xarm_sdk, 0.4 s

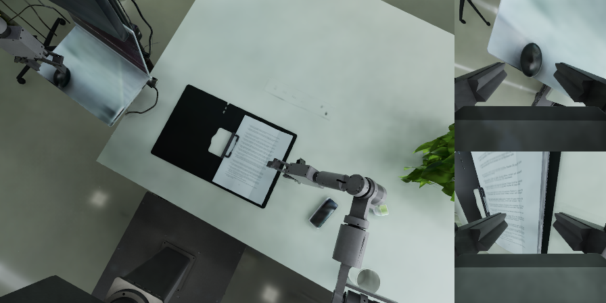R 523 -224 45, 1 51 -86, 1 -86 -51, 73. L 467 621 210, -2 0 -100, 36 -93 0, 74. Camera 328 -112 1084, 16 8 -98, 44 -90 0
right.set_servo_cartesian([523.4, -224.4, 44.8, -149.4, -0.4, 0.1])
right.set_gripper_position(839)
left.set_servo_cartesian([467.2, 620.7, 209.7, -179.9, 0.9, 21.1])
left.set_gripper_position(850)

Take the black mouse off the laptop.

right.set_servo_cartesian([522.8, -218.7, 42.8, -150.2, -0.3, 0.0])
left.set_servo_cartesian([467.6, 620.8, 210.2, -180.0, 0.9, 21.1])
